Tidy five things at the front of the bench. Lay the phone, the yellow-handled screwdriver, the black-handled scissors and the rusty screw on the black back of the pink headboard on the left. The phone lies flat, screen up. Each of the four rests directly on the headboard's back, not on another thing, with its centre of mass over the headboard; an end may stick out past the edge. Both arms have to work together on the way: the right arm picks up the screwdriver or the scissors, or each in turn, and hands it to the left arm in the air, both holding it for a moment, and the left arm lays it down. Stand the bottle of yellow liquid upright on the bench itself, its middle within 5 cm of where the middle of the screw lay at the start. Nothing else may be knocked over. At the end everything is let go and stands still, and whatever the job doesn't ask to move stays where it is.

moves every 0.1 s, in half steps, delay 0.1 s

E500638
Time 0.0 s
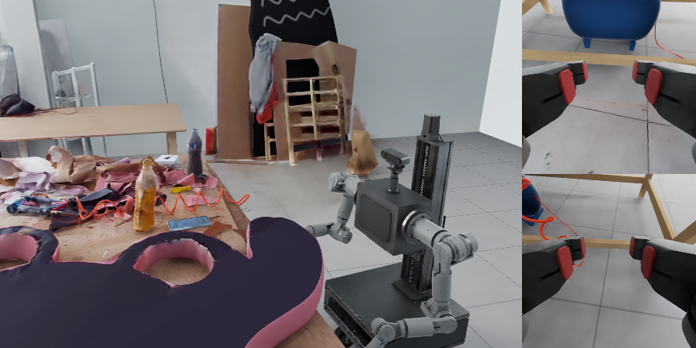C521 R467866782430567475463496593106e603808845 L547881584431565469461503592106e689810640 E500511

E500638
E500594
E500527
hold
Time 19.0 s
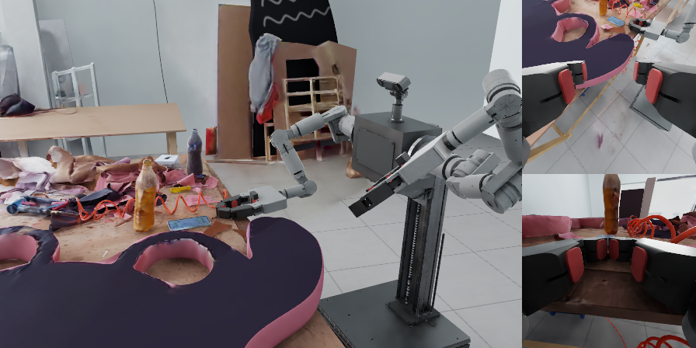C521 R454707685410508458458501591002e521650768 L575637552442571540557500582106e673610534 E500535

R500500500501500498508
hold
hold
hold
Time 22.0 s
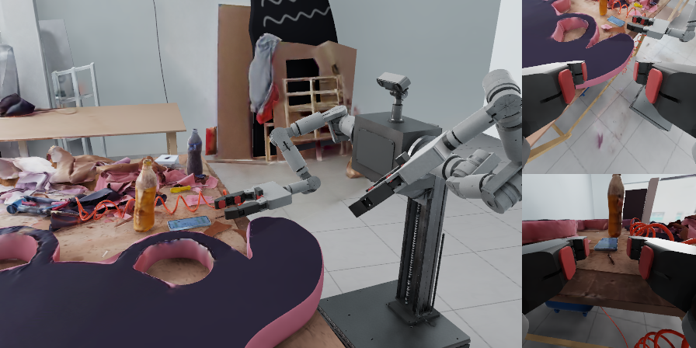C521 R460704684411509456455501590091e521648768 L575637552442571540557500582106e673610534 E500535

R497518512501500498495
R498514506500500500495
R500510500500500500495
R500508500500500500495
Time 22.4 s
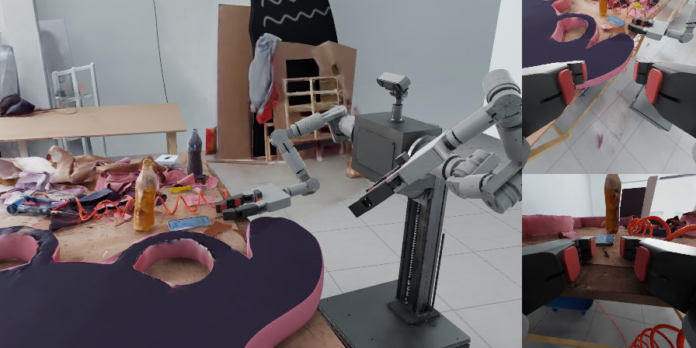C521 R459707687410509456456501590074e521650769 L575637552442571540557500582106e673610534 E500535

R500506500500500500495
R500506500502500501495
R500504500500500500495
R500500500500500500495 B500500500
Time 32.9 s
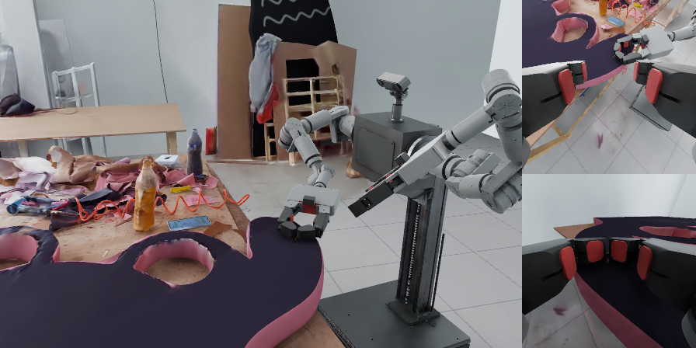C521 R528685589464519409407500537033e534630741 L575637552442571540557500582106e673610534 E500535

R500472500500500500540
R500450500500500500540
R492420510500502500540
R485404522500502500530e489434532
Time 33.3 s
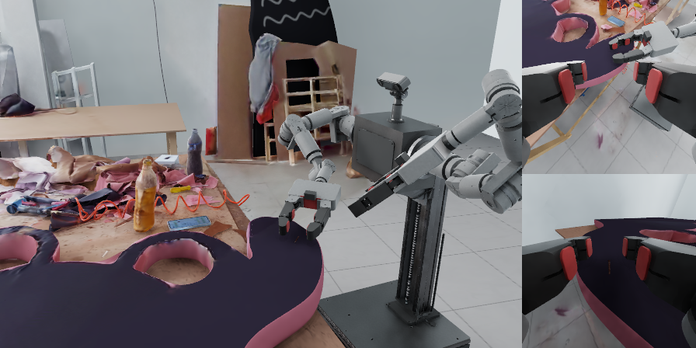C521 R529678589464519409407500537087e534626743 L575637552442571540557500582106e673610534 E500535

R465430555503506499514e477446551
R446464584503510499500
R439488596503512499500
R439498596503510499500
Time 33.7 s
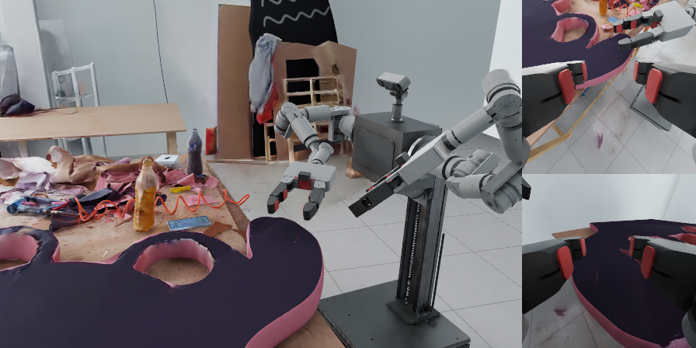C521 R522666602460520411409501541106e529615753 L575637552442571540557500582106e673610534 E500535

R439502596503510497500
R439502596503510497500
R441500597503510499500
R441500595503510499500
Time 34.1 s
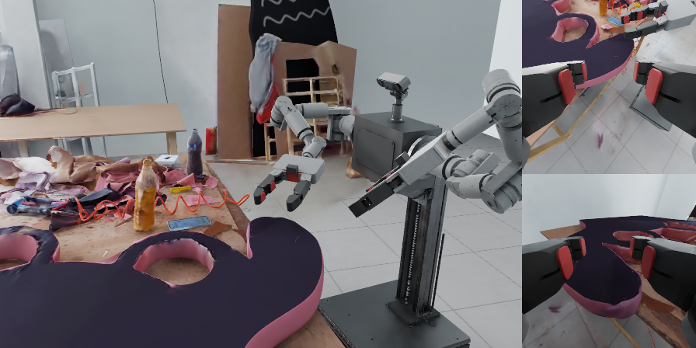C521 R509667622454523414412501547106e524611768 L575637552442571540557500582106e673610534 E500535

R441500597503512499500e493472575
R441502597503512499500e499470575
R441502597503510499500
R441502597503510499500
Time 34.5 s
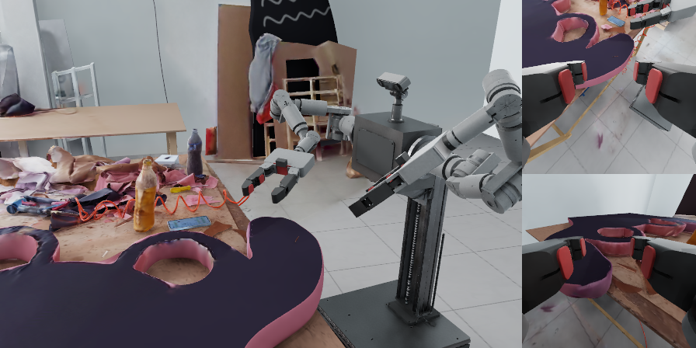C521 R497667642448526419416501554106e522606784 L575637552442571540557500582106e673610534 E500535

R444502598503510499500
R444504598503512497500e537432563
R446506594502512496500
R447500597503512499500
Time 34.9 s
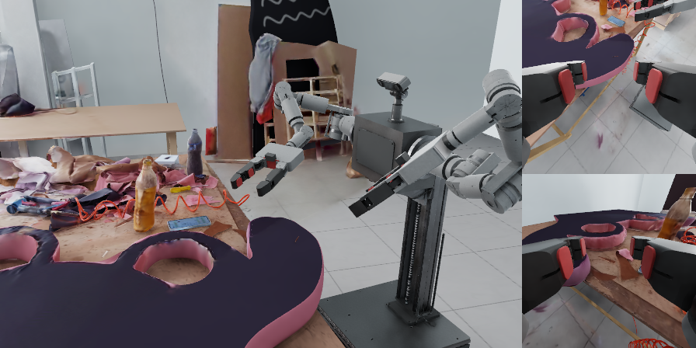C521 R485669662442528424421501561106e527598799 L575637552442571540557500582106e673610534 E500536

R449504598503512499500e573410513
R451504599503514499500
R454502596503514499500
R452508599503514499500e545466523
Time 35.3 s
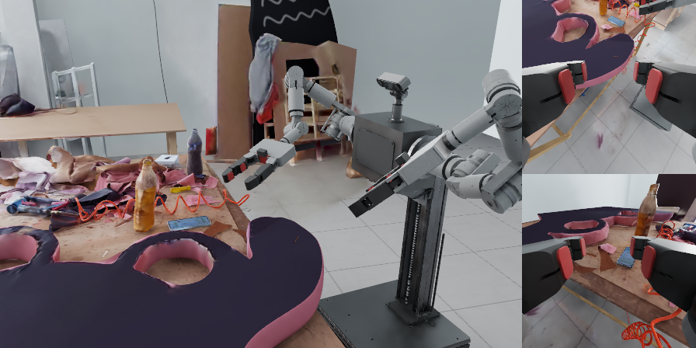C521 R473671686434531431428502569106e541581802 L575637552442571540557500582106e673610534 E500536

R452510599502514496500e535478530
R455510598502514496500e530486538
R457514599502516496500
R460514598502516496500
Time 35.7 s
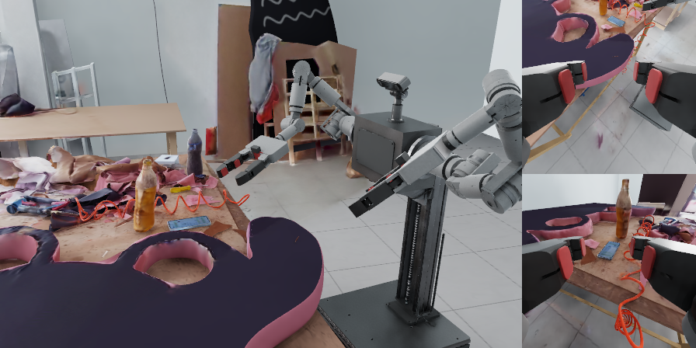C521 R465674704430534437434502575106e548576806 L575637552442571540557500582106e673610534 E500536

R461516601502516496500
R460516602502518494500
R460518602502518494500
R461518601500518496500e514518564
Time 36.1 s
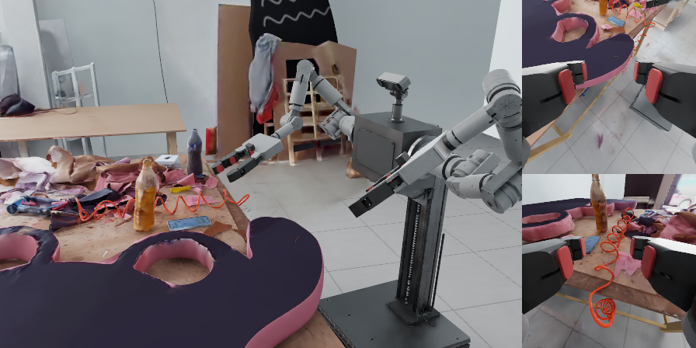C521 R455678728423538449446503584106e553576816 L575637552442571540557500582106e673610534 E500536

R461518599500518496500e513520562
R462522603500520494500
R462520601502520494500
R464520598502518496500
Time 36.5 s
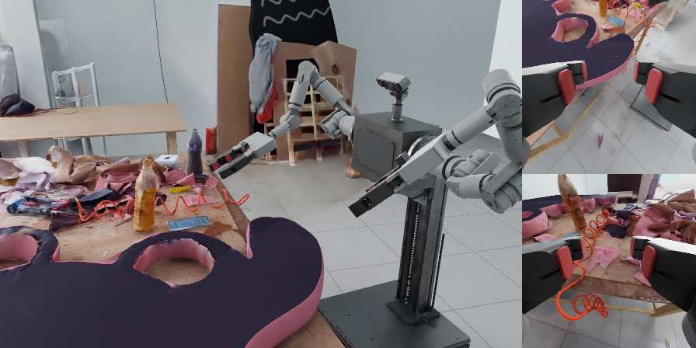C521 R447683749418541460458504591106e556580827 L575637552442571540557500582106e673610534 E500536

R462520601500518496500e518522551
R465520600500518494500e519522549
R462520601500520494500
R462520601502518496500
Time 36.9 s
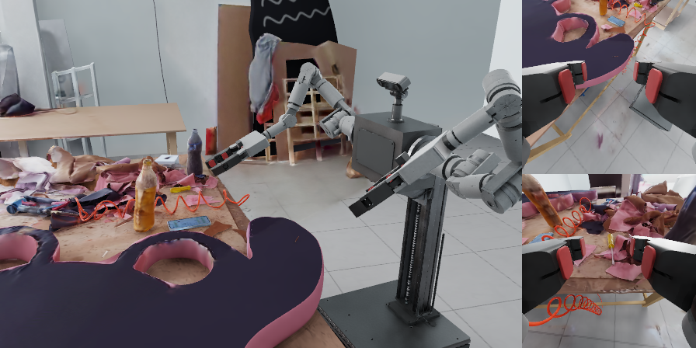C521 R440687768415544470470505595106e559582834 L575637552442571540557500582106e673610534 E500536

R468518588502516496500e509516525
R472518577500514496500
R480512554500510496500
R487506536501508498500
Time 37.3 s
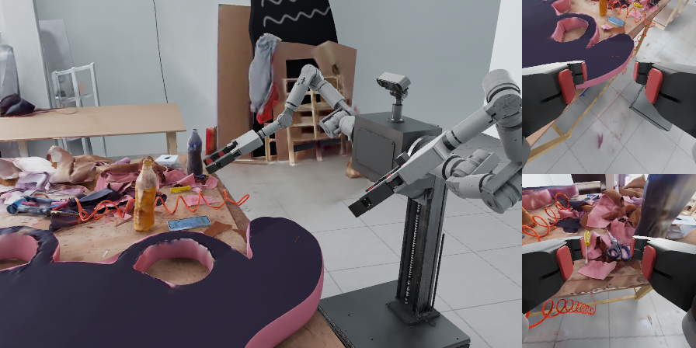C521 R433691786414547480480505598106e560585838 L575637552442571540557500582106e673610534 E500536

R495504517
R498500504
hold
hold
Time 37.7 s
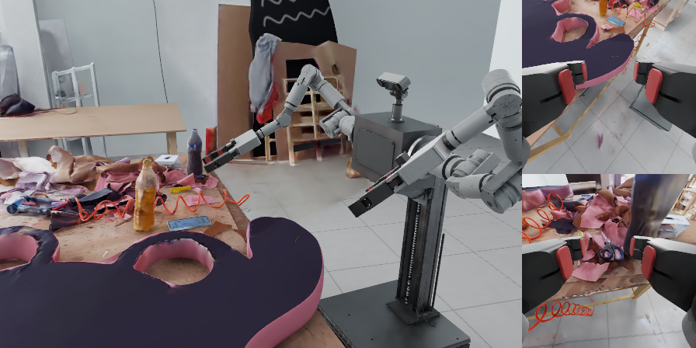C521 R432691790413547483483505598106e560585838 L575637552442571540557500582106e673610534 E500536

hold
R491508468501492498500
R484518439499484497500
R484522429499482497500
R481520430501484498500
R487526443501486498500
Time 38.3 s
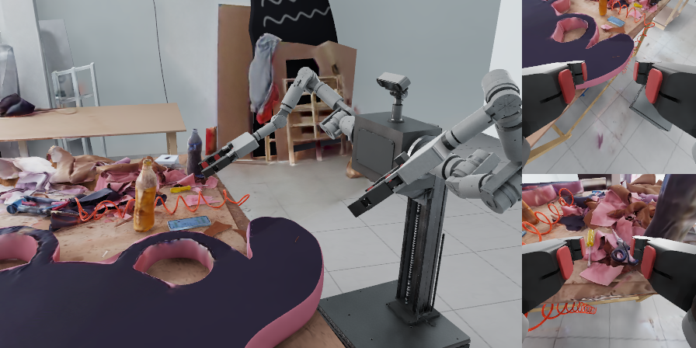C521 R429694778416548474473505596106e555589838 L574637552442571540557500582106e673610534 E500536

R490530457501490498500e471528503
R494524478
R500524496
R503518499
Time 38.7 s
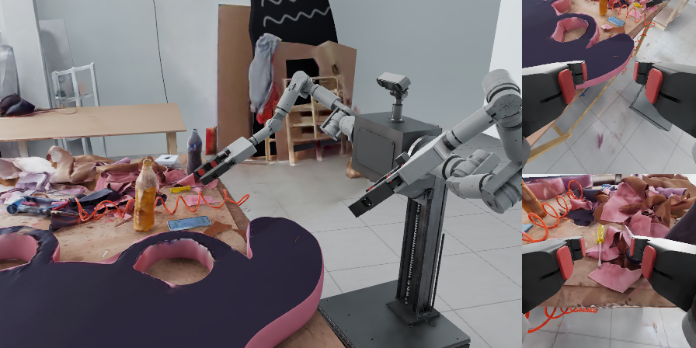C521 R427699770418549469467505594106e549593837 L575637552442571540557500582106e673610534 E500536

R504516500
R514510502
R525504502
R527500503
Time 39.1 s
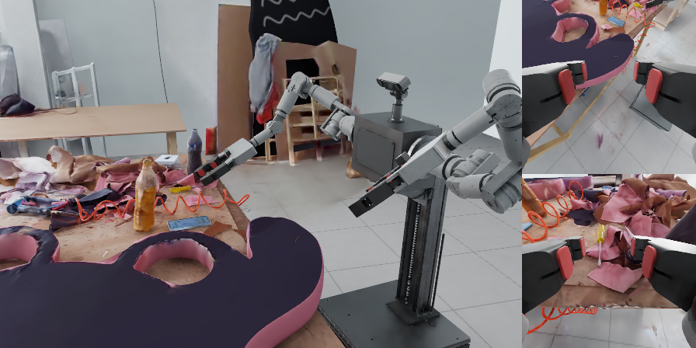C521 R428700770418548469467504594106e548594837 L575637552442571540557500582106e673610534 E500536

R527500503
R523492503
R514480502
R509470510498506499500
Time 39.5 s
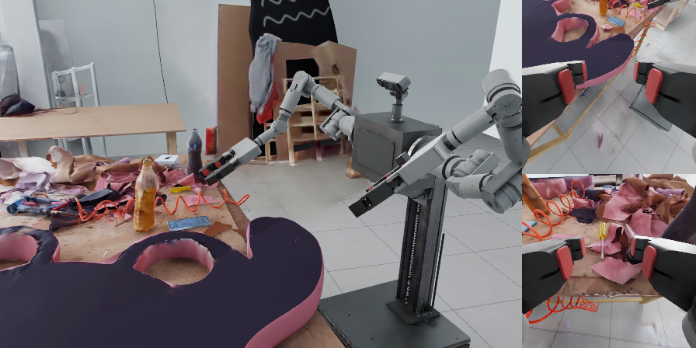C521 R433700771418548469467504594106e551592838 L575637552442571540557500582106e673610534 E500536

R501460518500510500500
R497468544499524502500
R496486568499536502500e480462433
R492490577500540504500
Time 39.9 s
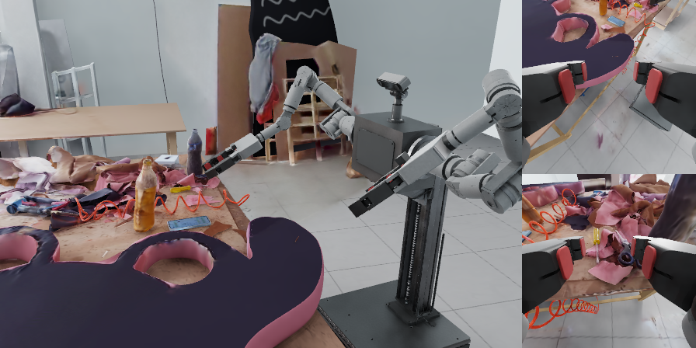C521 R434694777415548480480506598106e554586833 L575637552442571540557500582106e673610534 E500536

R495496580501542503500
R498500547500526500500
R499498513500506500500
hold
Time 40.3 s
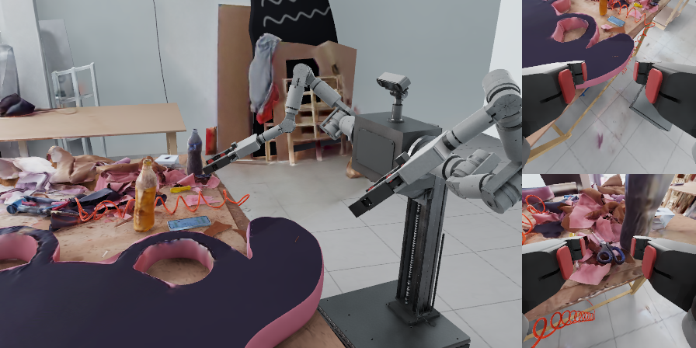C521 R433693789412547499502506600106e549581820 L575637552442571540557500582106e673610534 E500536

hold
hold
hold
R497516503499508513500
R494530508500516526500
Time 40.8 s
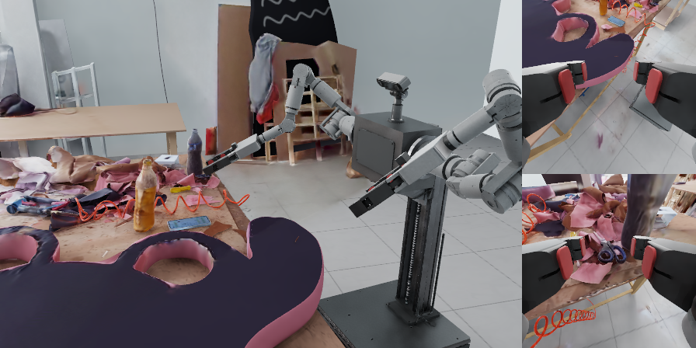C521 R432693789411545499503506600106e546583819 L575637552442571540557500582106e674610534 E500536

R496536509501512520500
R494530504499506508500
R491522501
R492518499
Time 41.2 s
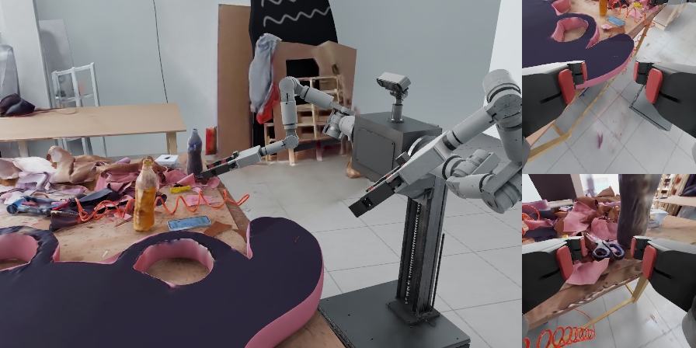C521 R431700791407536506509508599106e531596809 L575637552442571540557500582106e674610534 E500535

R493518501
R493518501
R496510500
hold
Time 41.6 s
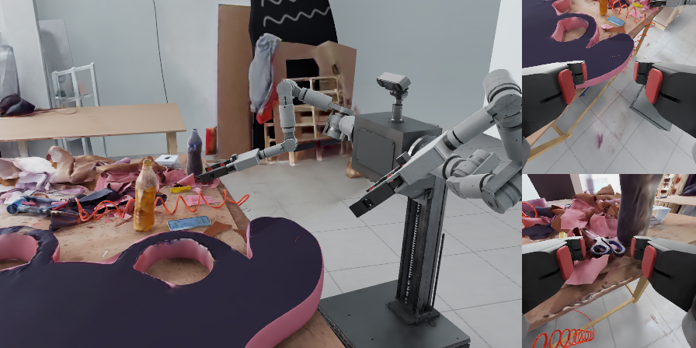C521 R430704791407536506510507599106e528600807 L575637552442571540557500582106e674610534 E500535

hold
hold
R501500498500500500492
R500500500500500500492
R500498500500500500484
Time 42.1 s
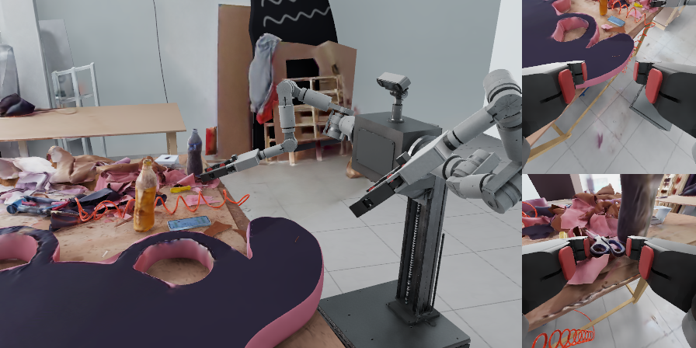C521 R430704791407536506509507599095e528600807 L575637552442571540557500582106e674610534 E500535

R500500500500500500492
R500500500502500501484
R500500500500500500484
R500500500500500500484
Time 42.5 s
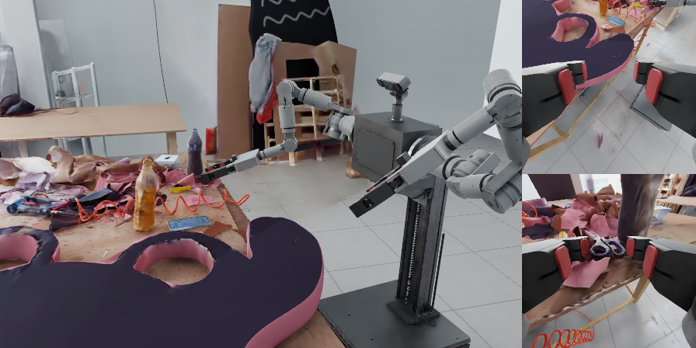C521 R430704791407535506509507599067e528600807 L575637552442571540557500582106e674610534 E500535

R500498500500500500484
R500500500500500500484
R500500500500500500492
R500500500500500500492
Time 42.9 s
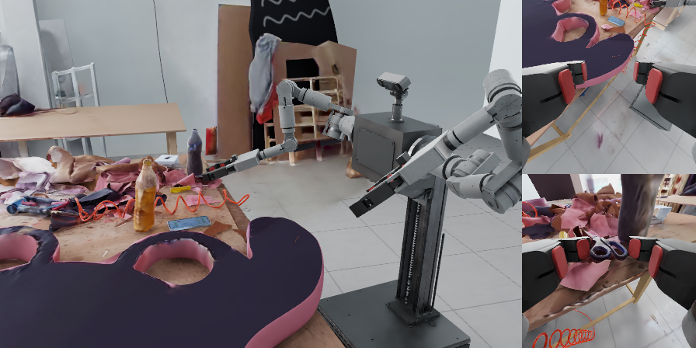C521 R430704790407536506509508599054e528600807 L575637552442571540557500582106e674610534 E500535

R500498500500500500492
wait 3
R494494498
R492490494
R493470491
R494452489
R498432473
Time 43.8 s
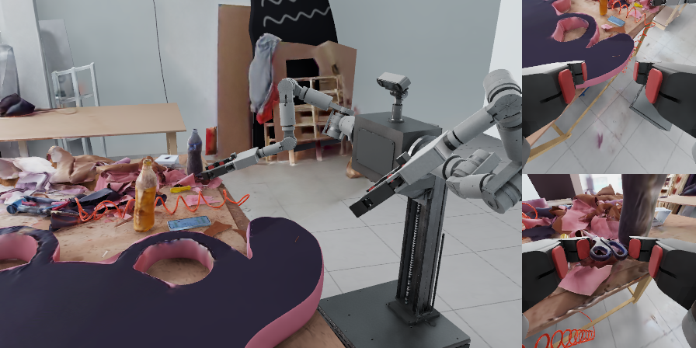C521 R429701789407536506510507599054e531596807 L575637552442571540557500582106e674610534 E500535

R504424458501500498490
R512420436502500496490
R517418423502500496490e552434478
R524428410502494496490e548446483
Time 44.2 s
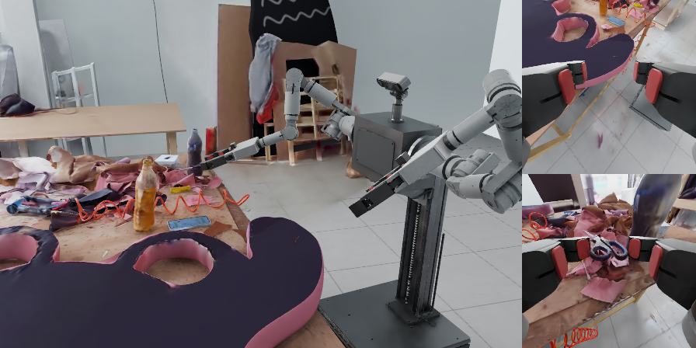C521 R430685779408537507510506599054e540583805 L575637552442571540557500582106e674610534 E500536

R528440406500490496490
R535456400502484496490
R540466398503478499490
R544480395502474501490e641426320
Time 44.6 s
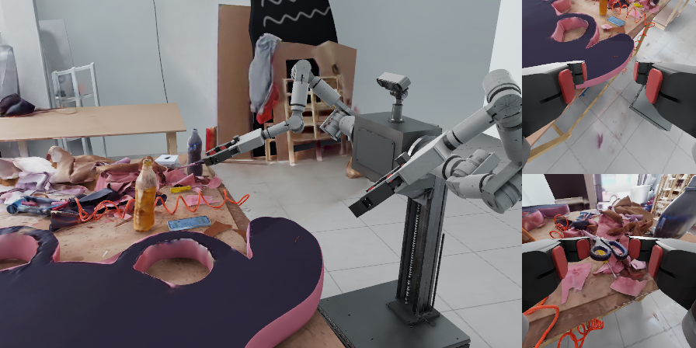C521 R437674759408540498500505600054e551574797 L575637552442571540557500582106e673610534 E500536

R543482396504472502490
R548488390506470502490e598490389
R549494392504470502490e568500429
R548492394504468502490e536496480
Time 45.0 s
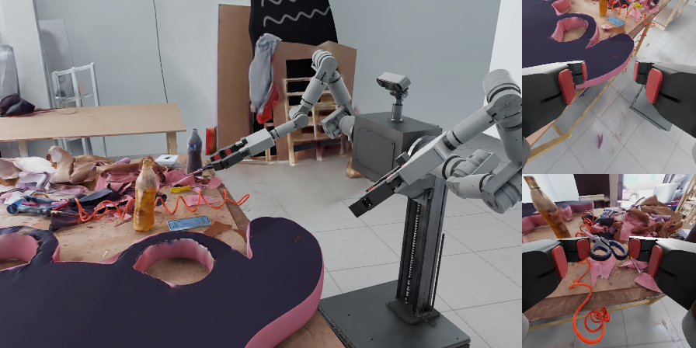C521 R447672736410540480480504598053e573565769 L575637552442571540557500582106e673610534 E500536

R545492395502470501490e507490520
R545494395502472501490e492490529
R548494394502472501490
R547494396500472500490
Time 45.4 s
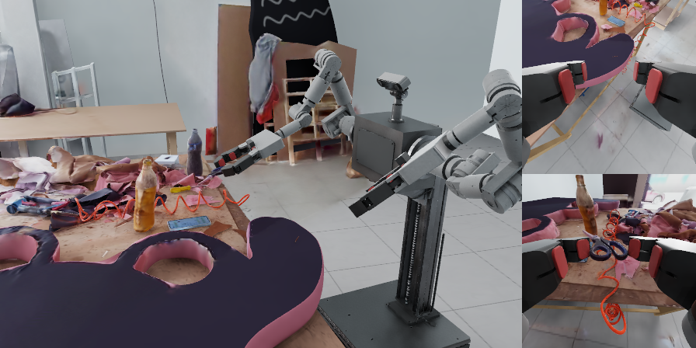C521 R457671714416540462460502592053e577564769 L575637552442571540557500582106e673610534 E500536

R548494394500474500490
R545496395499476502490
R546498398499476502490e472506506
R548500394499476502490e467506506
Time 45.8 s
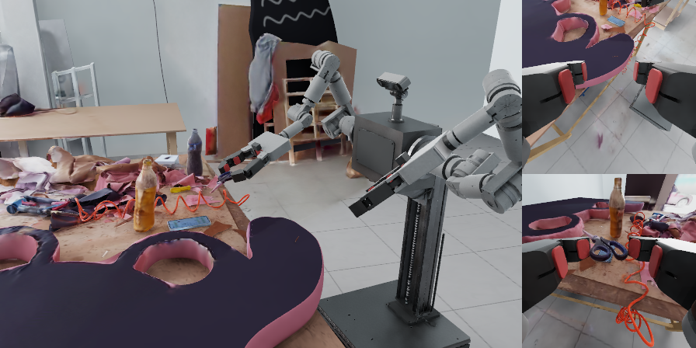C521 R466670692425539447443501582053e575564770 L575637552442571540557500582106e673610534 E500536

R547498396499476502490
R549500397499476502490
R548500394497478501490
R548502399497480501490
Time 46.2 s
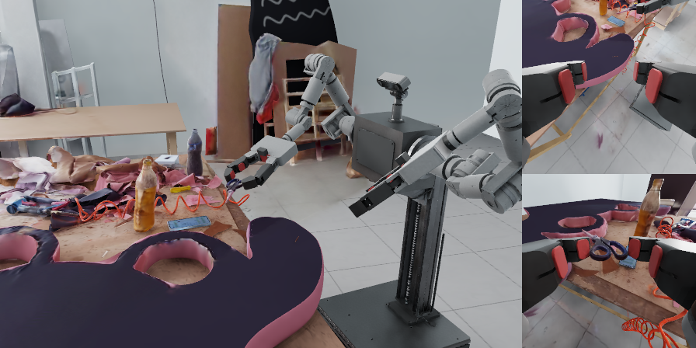C521 R477669668435537433428501570053e568567768 L575637552442571540557500582106e673610534 E500536

R550504395497480503490
R550506395497480503490e462526476
R549506397497480503490e457526482
R549504397497482503490
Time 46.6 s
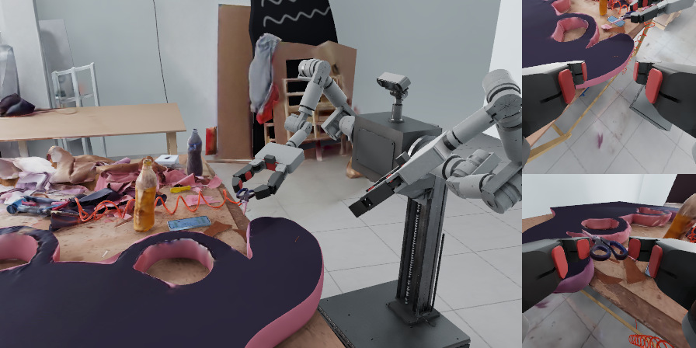C521 R487670647445535424419501559053e564571762 L575637552442571540557500582106e673610534 E500536

R550508400497482501490
R552508396496482500490e462538471
R551508398495482502490e456544471
R550508400495484502490
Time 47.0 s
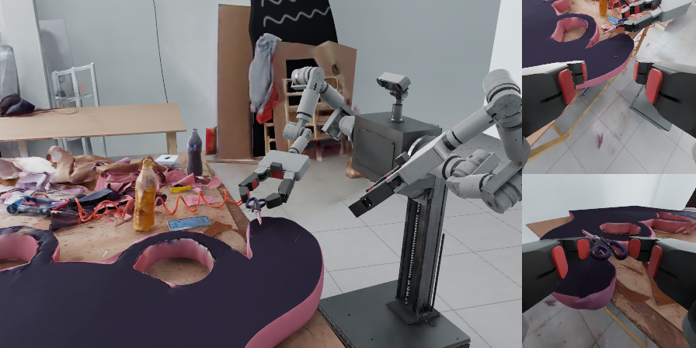C521 R497671626454531417413501549053e557578755 L575637552442571540557500582106e673610534 E500536

R550506395495484502490
R552508394497482503490e460556471
R553512398497482501490e451562478
R551508398496482500490
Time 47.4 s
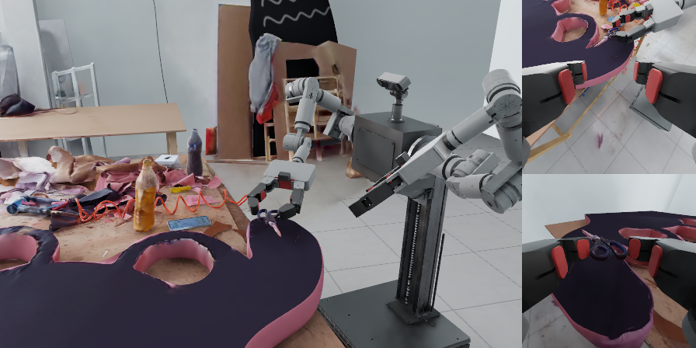C521 R508672604465527411407500537053e551589748 L575637552442571540557500582106e673610534 E500535

R553512398496482500490
R550512400495484502490
R553516403497484503490e469590470
R536534433499488502490e465590481
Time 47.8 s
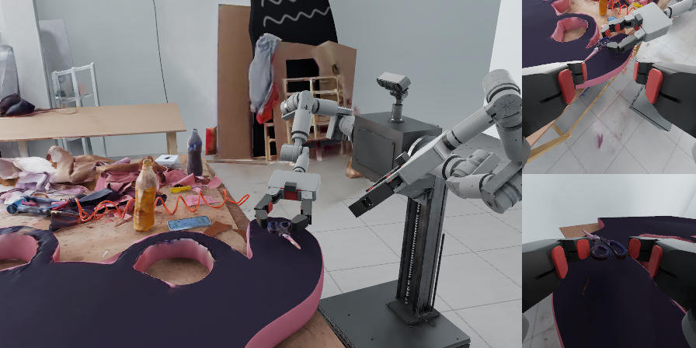C521 R517673583475524406403500526053e545603741 L575637552442571540557500582106e673610534 E500535

R520554456498492499490
R513554479
R506546496
R502532501
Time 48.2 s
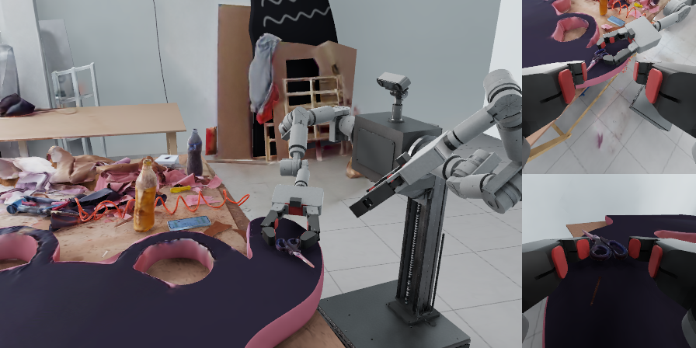C521 R522683574480523405402500520053e540618737 L575637552442571540557500582106e674610534 E500535

R500520500
R500508500
Re491512505
Re491510505
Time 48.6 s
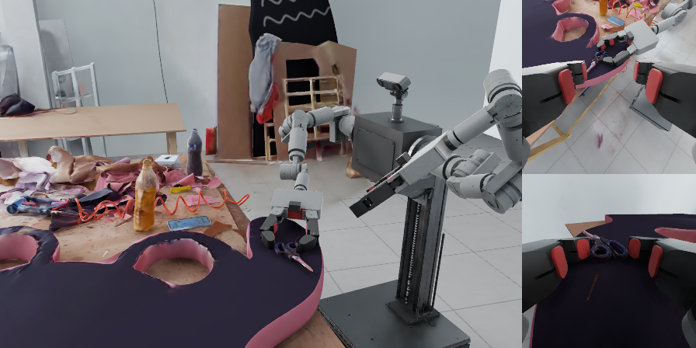C521 R521686574480522405402500520053e539621737 L575637552442571540557500582106e674610534 E500535

hold
hold
hold
hold
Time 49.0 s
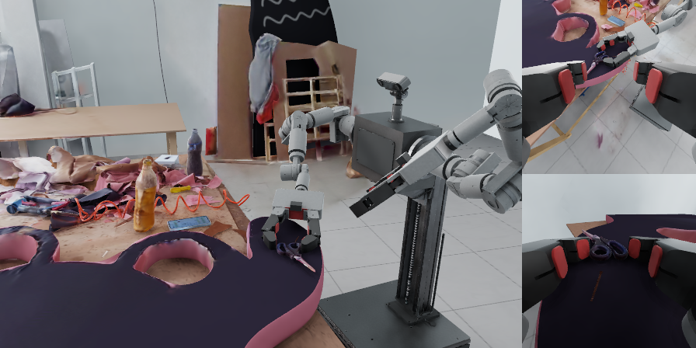C521 R522686574481522404402500520053e539622737 L575637552442571540557500582106e674610534 E500535

R500498500500500500540
R501494498500500500540
R500472500500500500540
R500450500500500500523
R495420511503502499519
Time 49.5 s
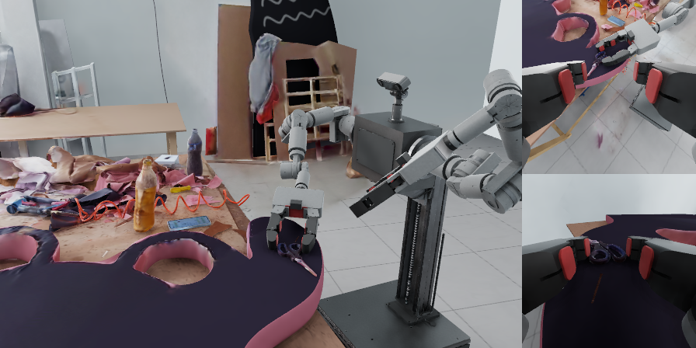C521 R523683574481523405402500520098e539619738 L575637552442571540557500582106e674610534 E500535

R492404525505502498500
R478428558512504496500e495408559
R468456588519506495500e498404573
R462478601520508493500
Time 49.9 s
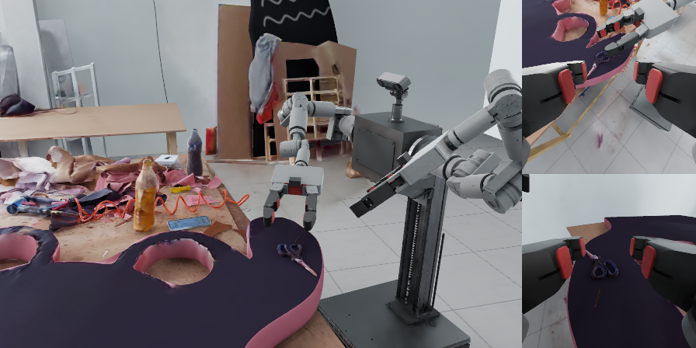C521 R520667582479529407402501522106e540602746 L576637552442571540557500582106e674610534 E500535

R461488607520510493500
R460490607522510494500
R463496604523508492500
R462492606521508491500e514450571
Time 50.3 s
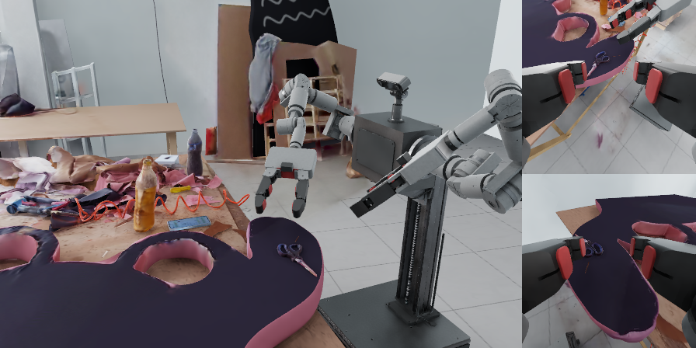C521 R513666604476545414404501528106e543585761 L576637552442571540557500582106e674610534 E500535

R463494604521508491500
R464494606523508492500
R466496607523508492500
R464496606521508491500
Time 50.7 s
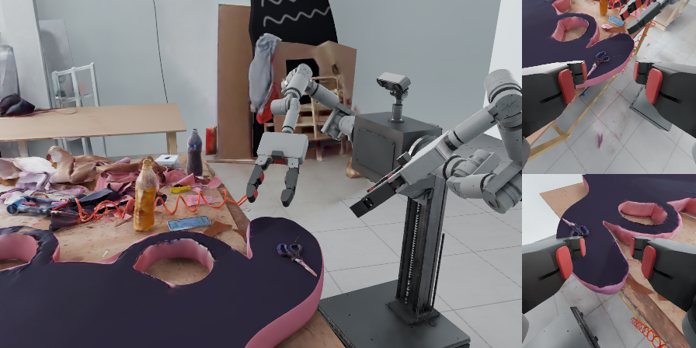C521 R505666627474561425406502534106e546576774 L576637552442571540557500582106e674610534 E500535

R464496606520508493500
R466500607518510492500e534470532
R466500607518510492500e536474528
R467500603516512492500
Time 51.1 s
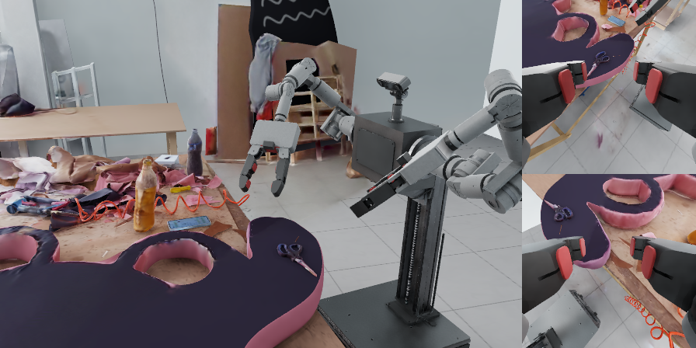C521 R496666652473574438409502542106e552570784 L576637552442571540557500582106e674610534 E500536

R465504605516512492500
R467506605514512493500
R464508606514512493500
R464508606514514493500
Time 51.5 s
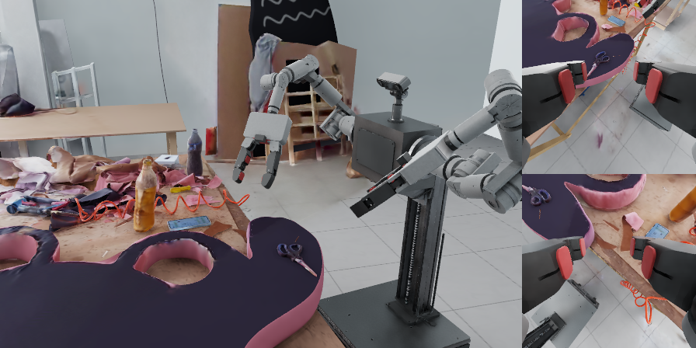C521 R490667671472580447413502549106e555568789 L576637552442571540557500582106e674610534 E500536

R465510605511516494500e516492524
R467512605509516493500
R465512605509516493500
R467516605509516495500
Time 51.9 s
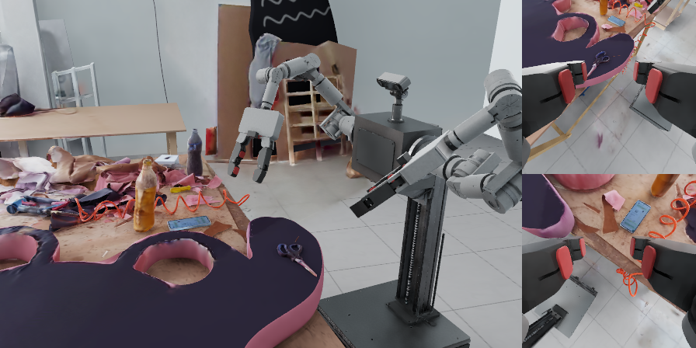C521 R482670694471586458419501558106e557567795 L576637552442571540557500582106e674610534 E500536

R468518603507516494500
R465516605507518494500
R467520605506520496500e511498524
R468520603504520495500e513498527
